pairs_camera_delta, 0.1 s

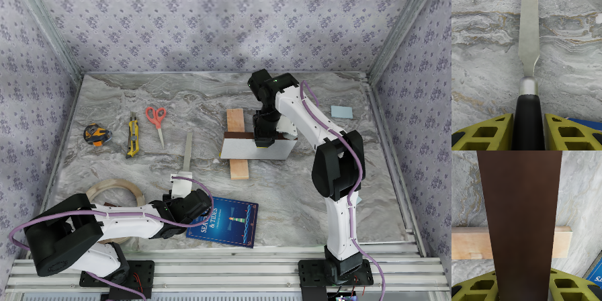R 105 -34 989, -13 50 86, 5 87 -50, 22. L -130 132 994, -2 -30 95, 100 4 4, 21. Camera 971, 0 -49 -87

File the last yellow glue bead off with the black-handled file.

R: position x=-1 y=+1 z=+5 rotation rx=+0.1 ry=-0.2 rz=-0.2 grip=-22 | L: position x=+33 y=-38 z=+6 rotation rx=+4.0 ry=+3.4 rz=-0.2 grip=-21
